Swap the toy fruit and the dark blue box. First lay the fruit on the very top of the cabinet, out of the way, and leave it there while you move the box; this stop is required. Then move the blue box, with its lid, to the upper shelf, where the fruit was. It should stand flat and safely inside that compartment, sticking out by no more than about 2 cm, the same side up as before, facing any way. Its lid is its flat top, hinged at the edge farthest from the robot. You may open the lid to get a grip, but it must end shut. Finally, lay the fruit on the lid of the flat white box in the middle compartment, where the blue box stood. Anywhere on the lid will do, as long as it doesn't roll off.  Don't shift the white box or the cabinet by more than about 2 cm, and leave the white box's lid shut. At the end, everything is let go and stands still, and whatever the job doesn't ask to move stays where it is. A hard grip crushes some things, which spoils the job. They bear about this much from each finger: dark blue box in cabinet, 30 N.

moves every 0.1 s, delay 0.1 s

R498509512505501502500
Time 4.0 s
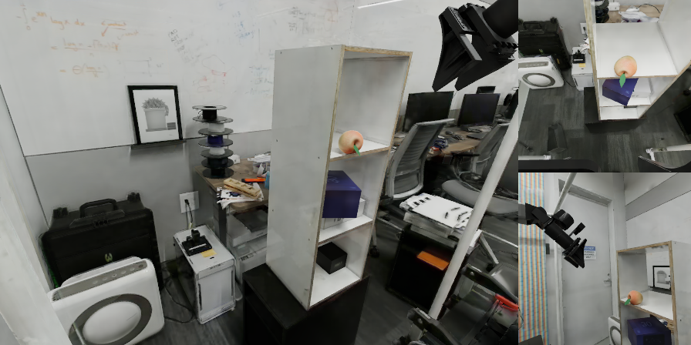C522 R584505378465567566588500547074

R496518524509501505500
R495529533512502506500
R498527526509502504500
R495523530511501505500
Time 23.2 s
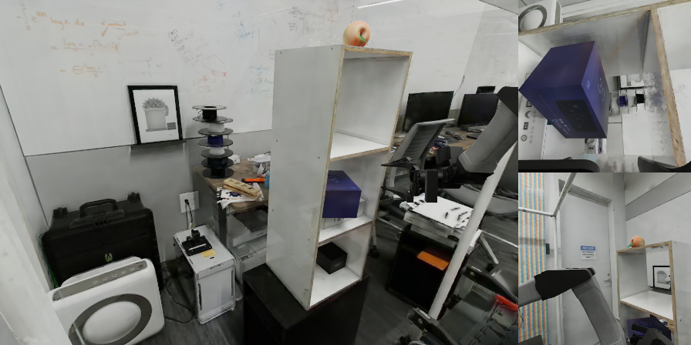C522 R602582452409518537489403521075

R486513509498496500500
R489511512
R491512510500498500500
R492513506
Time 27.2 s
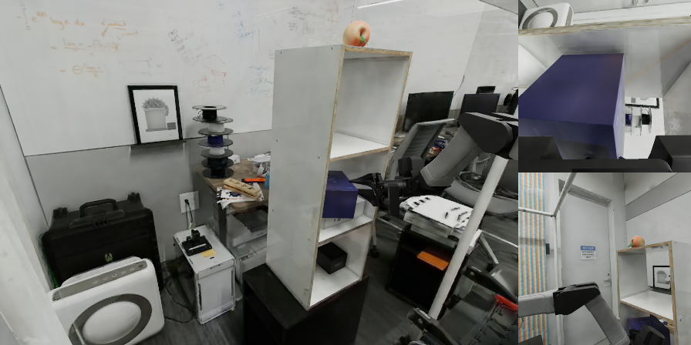C522 R579593456407521529482402511031

R492456509508500500500
R493456510508500500500
R495458510508501500500
R496462509507501501500
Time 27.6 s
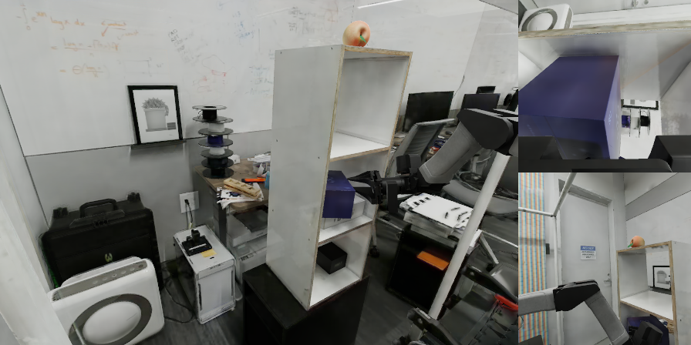C522 R577590456407521529481402510031

R497464508507500501500
R497464508507500501500
R497464508507500501500
R497464508507500501500
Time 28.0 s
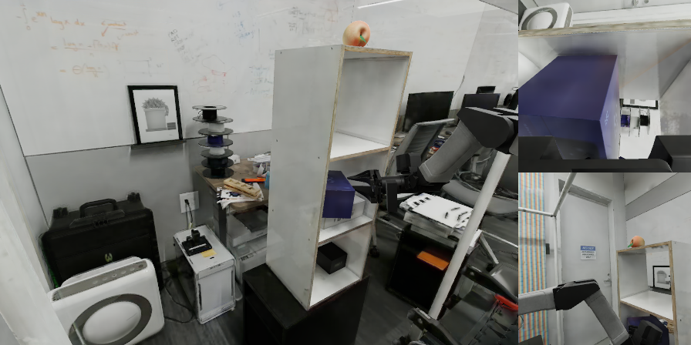C522 R577590456407521529481402510031

R497466509507500501500
R497471508507500501500
R498481505505500501500
R500495501
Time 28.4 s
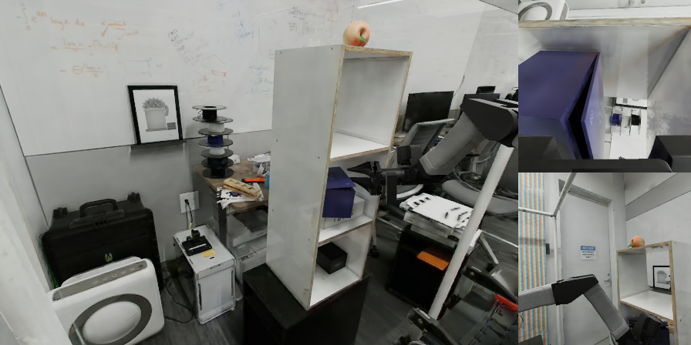C522 R576581459407519530481402504031

R503506499
R504511498496501500500
R504510498497501500500
R504510498497501500500
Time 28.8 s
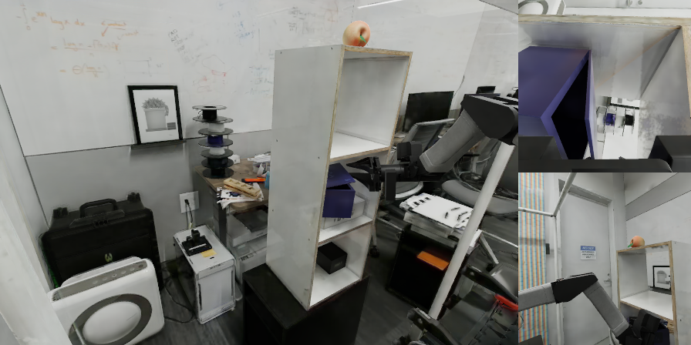C522 R575579459407518531482402501031

R503509498
R502507499
R501507499
R501506499
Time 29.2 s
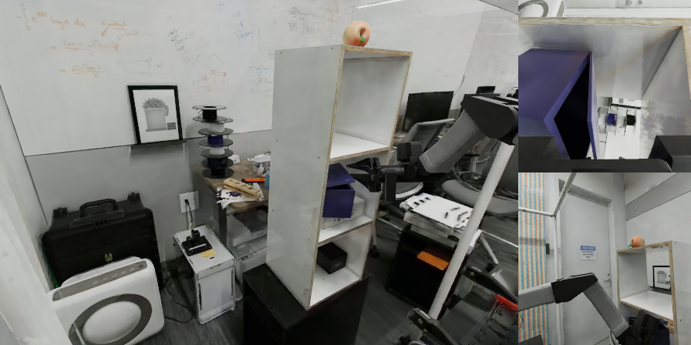C522 R575579459407518531482402503031

R501506499
R498505501500502499493
R494504502502505499493
R491506502501504499500
R489507501501503499500
R487506500
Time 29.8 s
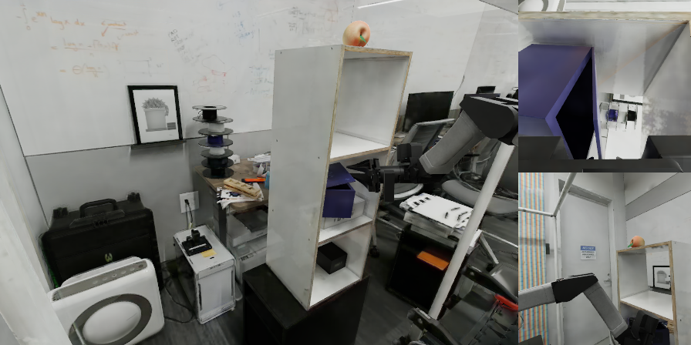C522 R575580459408519534481402503025

R488508500
R489509499
R490510500
R489509500
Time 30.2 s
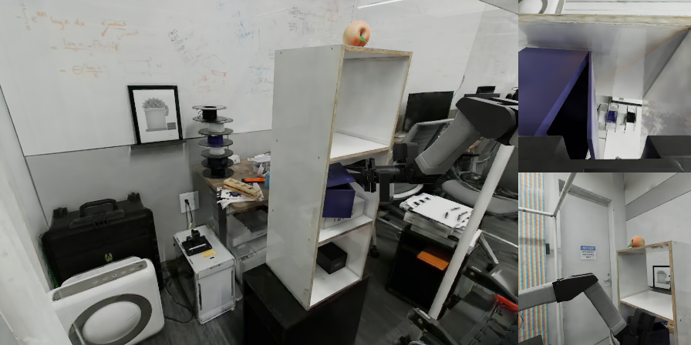C522 R572580459408519534481402502024

R491508500
R494506501
R496504502
R497504502
